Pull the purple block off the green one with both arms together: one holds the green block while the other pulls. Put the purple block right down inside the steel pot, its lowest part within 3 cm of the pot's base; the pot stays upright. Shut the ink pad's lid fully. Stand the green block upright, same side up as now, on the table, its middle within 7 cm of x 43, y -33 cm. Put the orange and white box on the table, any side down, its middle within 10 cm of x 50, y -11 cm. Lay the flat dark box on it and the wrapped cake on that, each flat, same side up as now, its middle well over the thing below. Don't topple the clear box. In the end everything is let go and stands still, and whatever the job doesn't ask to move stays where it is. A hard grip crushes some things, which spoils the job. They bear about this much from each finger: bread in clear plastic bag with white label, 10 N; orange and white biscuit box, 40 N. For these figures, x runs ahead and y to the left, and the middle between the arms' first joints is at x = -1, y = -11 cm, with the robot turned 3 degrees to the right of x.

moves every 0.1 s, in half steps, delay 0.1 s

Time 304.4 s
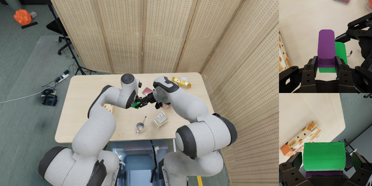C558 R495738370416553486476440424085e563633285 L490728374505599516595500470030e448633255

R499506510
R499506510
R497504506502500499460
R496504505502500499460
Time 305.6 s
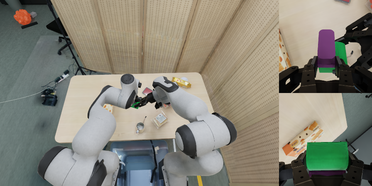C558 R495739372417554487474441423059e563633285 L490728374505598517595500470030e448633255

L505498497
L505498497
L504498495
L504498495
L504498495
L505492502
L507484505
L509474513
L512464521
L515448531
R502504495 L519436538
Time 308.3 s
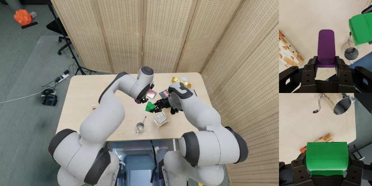C558 R525744366421561499471460413059e566631274 L498724371484599501578513439030e451632268

R574498457517502498490 L493526488486520517490
R574502459517504498490 L495526487486520517490
R575508463517502498490 L492528486485524518490
R585514464519502497490 L492530482483526519490
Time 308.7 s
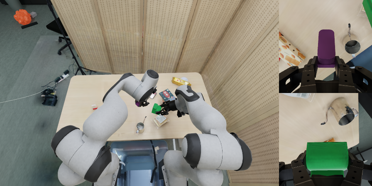C558 R537746364422563504470467410059e567631271 L499728367477597498570516430030e452632270

R569510469517502498490 L491524489485520515490
R571518475517504498490 L493526488486520517490
R571528479516502496490 L493526488485524518490
R577538483516502496490 L493530483484526520490
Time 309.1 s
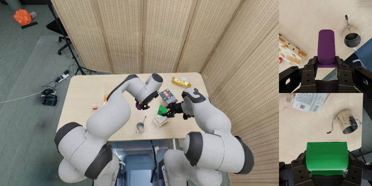C558 R548749362423563509469475408059e568631270 L500731363469595496561517423030e453632273

R563534486512502498490 L493524488485520515490
R564544492511502499490 L495524487485522515490
R565554498511502499490 L493526488485524518490
R574564505511500496490 L493528483484526520490
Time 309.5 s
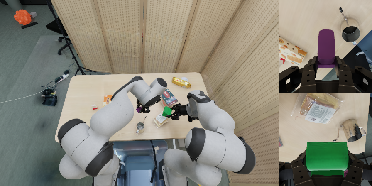C558 R558754362425564514468482407059e570631273 L501735359462592495552516416030e454632276

R558552507508500498490 L493524488486520517490
R562552514509500500490 L495526487485520518490
R564554517511502499490 L495526487485522518490
R573560521513502499490 L494530485483526519490
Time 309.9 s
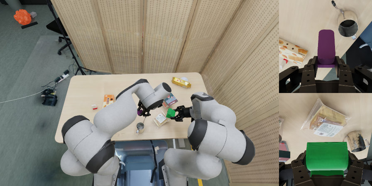C558 R567762362426565517468487406059e574633281 L501739355454589494541516410030e455633279

R560548517512504500490 L495524491484520516490
R558552523512504500490 L496526489485520518490
R559556529513504502490 L495526487484522520490
R562560534514506501490 L498530483482526521490
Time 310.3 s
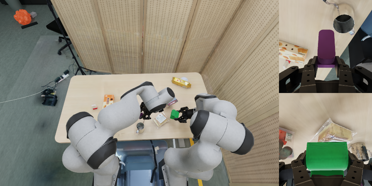C558 R576770364427566518469492405059e579635291 L502743351447585495531513406030e457633282

R548548528513506502490 L497524490486520517490
R529556536511506503490 L498530488485522518490
R509558541511506503490 L496530489483524519490
R497558545510506501490 L497532486482524521490
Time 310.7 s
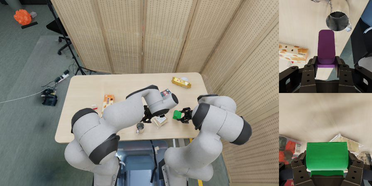C558 R583778367428566521469496405059e584639300 L503747347441580496520510402030e459634286

R495544537507506501490 L498524492485518515490
R485536536505506502490 L498530496487514514490
R480526534505506502490 L495530503490512510490
R476520531505506502490 L491530505490510510490
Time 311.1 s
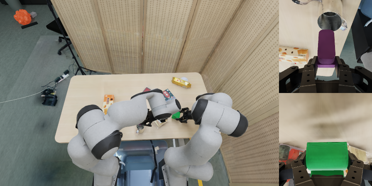C558 R582785370428565523468498405059e586643308 L504751344435576498510506401030e461636291

R477516529505506502490 L491530505491510509490
R480514525505504502490 L491526505491508509490
R483512523505506502490 L494524506493508508490
R485512522505506502490 L494522506493506508490
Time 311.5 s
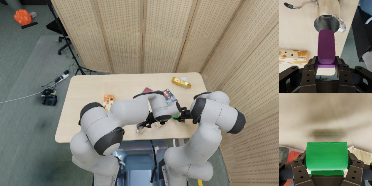C558 R579788373427565523469498405059e586645311 L504755343433574499506503400030e463637294

R487512521503506501490 L494522506495506507490
R487512521503506501490 L494520506495506507490
R488508520503506501490 L493516508497504506490
R492504518505506502490 L494510510497502506490
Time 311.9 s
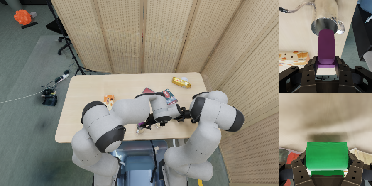C558 R578790374427565522469498405059e586646313 L504758342432573499503502400030e464638296

R494500515505506502490 L492506511
R496498514505506502490 L493504513
R496496514504506500490 L491502512
R496496514504506500490 L491502512
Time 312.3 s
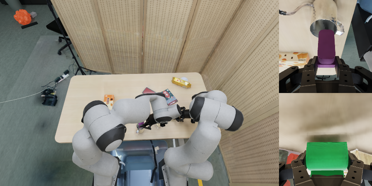C558 R577791375427565523469498405059e586647314 L504759342432573499502501400030e464638297

R496498509503506501490 L492504511
R497498504 L495504507
L497504506
L496502505
